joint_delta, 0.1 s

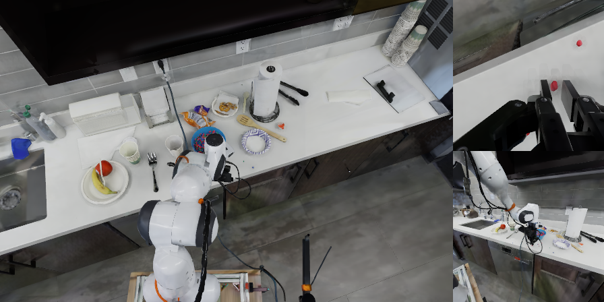R joints -2 12 -10 -131 4 144 -9, 521 -108 32, 0 -1 -100, 11 99 -1, 18. Camera -52 -147 1360, 47 -1 -88, -1 -100 0

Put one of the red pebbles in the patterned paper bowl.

R499526505508509517492501
